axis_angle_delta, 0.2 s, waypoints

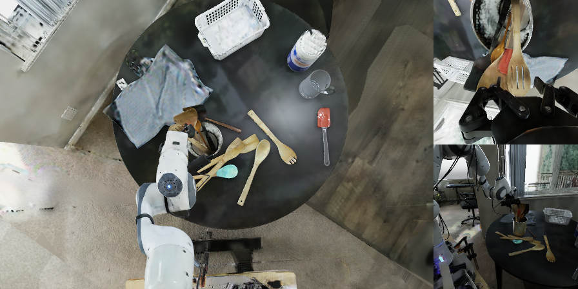R 710 79 240, 52 1 -85, -47 84 -27, 76. Camera 578 -54 1390, 7 -1 -100, -5 -100 0

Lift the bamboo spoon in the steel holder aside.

position: 0.3 0.2 -0.2; rotation: 0.59 -0.80 -0.13 0.6; gripper: 7.6
